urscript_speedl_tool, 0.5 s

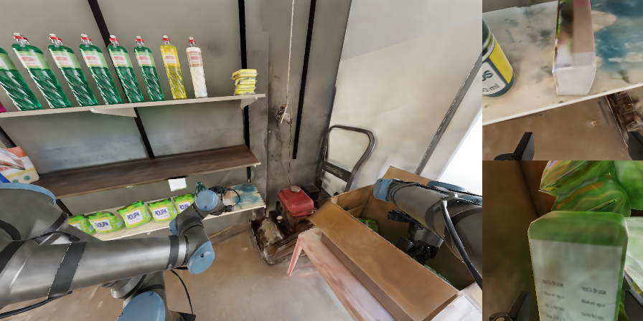R 577 605 280, -27 93 -26, 95 30 6, 87. L -149 584 570, 2 79 61, 100 -1 -2, 87. Camera 761, -3 43 90, 100 7 0

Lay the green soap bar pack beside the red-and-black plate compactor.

speedl(in_tool([0.004, -0.009, 0.017, 0.00, 0.00, 0.00]), a=5) # right
rq_move(0) # right
speedl(in_tool([0.000, 0.000, 0.000, 0.00, 0.00, 0.00]), a=5) # left
rq_move(1) # left
